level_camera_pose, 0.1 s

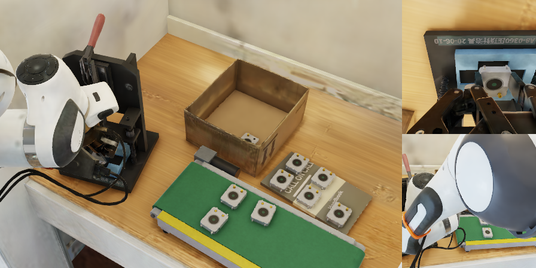R -224 837 702, 10 95 28, -95 0 30, 37. Camera 899, 0 74 67, 100 0 0
R444709425510595528405500530037

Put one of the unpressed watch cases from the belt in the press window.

R444710427510595529405501530020
